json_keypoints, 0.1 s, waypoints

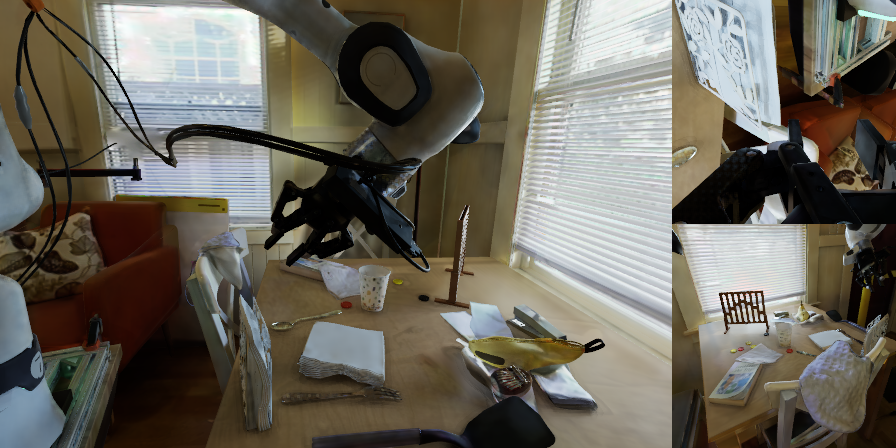R 385 -32 280, -58 42 -70, -75 7 66, 39. Camera 263 -510 438, 39 89 -23, 92 -40 2
{"arm": {"points": [454.2, -82.5, 364.1, 407.0, -34.3, 260.4, 362.5, -30.1, 299.7]}}

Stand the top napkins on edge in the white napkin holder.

{"arm": {"points": [454.2, -89.1, 364.7, 402.6, -42.4, 262.6, 360.0, -37.9, 303.3]}}
